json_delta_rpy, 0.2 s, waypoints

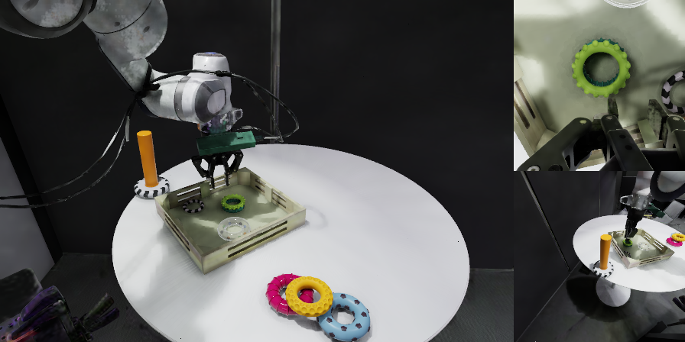R 652 160 75, 3 3 -100, -89 45 -1, 35. Camera 183 -475 548, 61 63 -49, 72 -70 -1

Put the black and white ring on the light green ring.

{"arm": {"position": {"x": -32.8, "y": 17.4, "z": 2.4}, "rotation": {"roll": -1.5, "pitch": 1.4, "yaw": 7.3}}}
